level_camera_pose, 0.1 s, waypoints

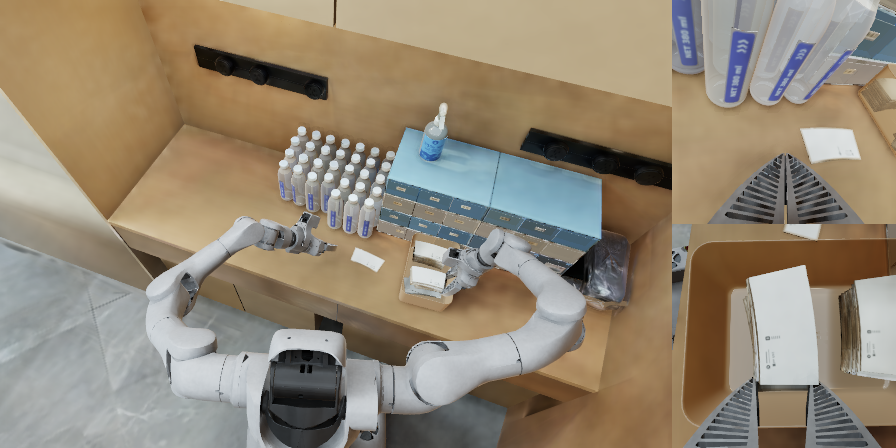R 413 1298 592, -22 97 7, 29 -1 96, 55. L 28 1300 735, 60 75 29, 74 -38 -55, 0. Camera 1351, 2 84 54, 100 -3 0
R603824398478597507529499596055 L507825434560575529574462445000

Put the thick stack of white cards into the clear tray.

R603826398480598507529499596048 L507825434559575530575463445000
